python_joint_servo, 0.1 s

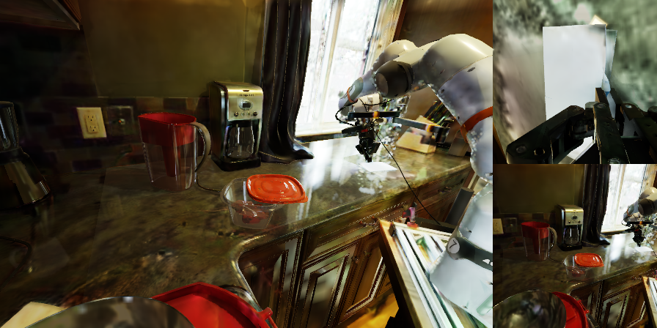R joints -52 50 -34 -77 16 98 58, 622 120 25, -32 -24 -92, 73 55 -40, 9. Camera -501 377 363, 88 31 -37, 34 -94 4
arm.servo_j([-0.902, 0.864, -0.594, -1.337, 0.275, 1.707, 1.007])
arm.gripper.move(0.009)

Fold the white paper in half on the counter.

arm.servo_j([-0.903, 0.868, -0.594, -1.328, 0.272, 1.695, 1.007])
arm.gripper.move(0.034)
